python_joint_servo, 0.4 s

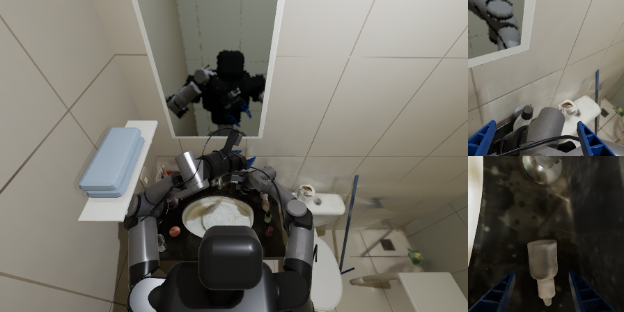R joints -84 -39 75 -50 84 -51 32, 596 -96 48, 34 32 -88, 94 -14 32, 47. L joints -98 39 -26 -100 -117 -80 -135, 462 -93 490, 65 -64 -40, -63 -75 17, 69. Camera -77 -28 1114, 65 -2 -76, -1 -100 1
right.servo_j([-1.460, -0.689, 1.309, -0.877, 1.469, -0.892, 0.561])
right.gripper.move(0.047)
left.servo_j([-1.708, 0.684, -0.452, -1.754, -2.034, -1.399, -2.354])
left.gripper.move(0.069)

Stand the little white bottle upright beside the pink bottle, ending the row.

right.servo_j([-1.445, -0.540, 1.283, -0.632, 1.431, -0.883, 0.425])
right.gripper.move(0.000)
left.gripper.move(0.070)
